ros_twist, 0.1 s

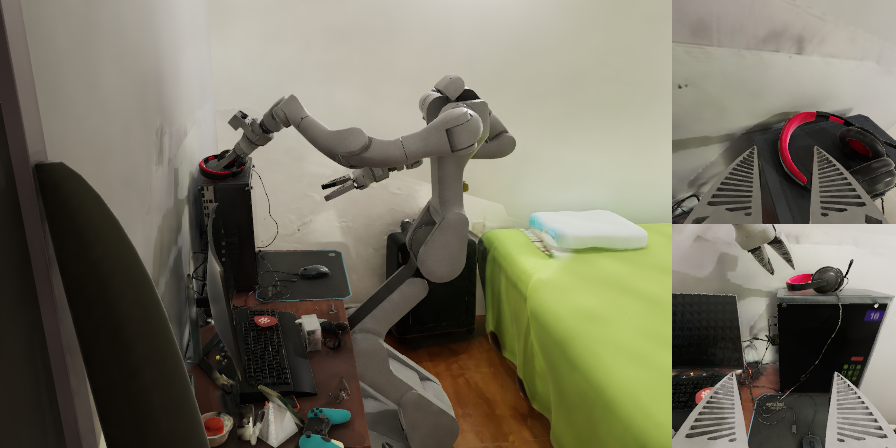R 353 -267 380, 92 -2 -39, -1 -100 3, 119. L 715 -259 503, 65 -47 -59, -41 -88 25, 69. Camera 549 1780 1007, -11 -93 -34, -99 11 0

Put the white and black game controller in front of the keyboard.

right_twist: {linear: {x: 0.000, y: 0.000, z: 0.000}, angular: {x: 0.00, y: 0.00, z: 0.00}}
right_gripper: {position: 0.119}
left_twist: {linear: {x: -0.002, y: 0.009, z: 0.002}, angular: {x: -0.08, y: 0.00, z: -0.07}}
left_gripper: {position: 0.070}
